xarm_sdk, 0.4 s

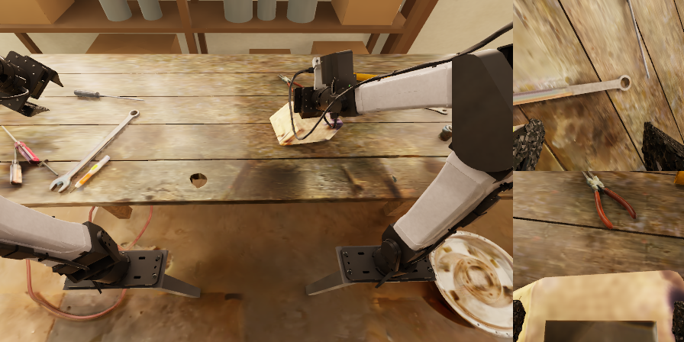R 464 -183 103, 78 11 -61, 13 -99 -1, 93. L 350 473 209, 55 13 -83, 76 -49 43, 65. Camera -89 0 555, 54 -2 -84, -2 -100 1
right.set_servo_cartesian([463.5, -183.4, 103.0, -178.9, -52.1, 6.6])
right.set_gripper_position(844)
left.set_servo_cartesian([350.4, 473.2, 208.8, 152.4, -21.4, 68.1])
left.set_gripper_position(591)

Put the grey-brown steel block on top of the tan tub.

right.set_servo_cartesian([443.0, -188.9, 103.5, -180.4, -44.6, 8.3])
right.set_gripper_position(850)
left.set_servo_cartesian([350.3, 473.2, 208.8, 152.3, -21.5, 68.1])
left.set_gripper_position(598)
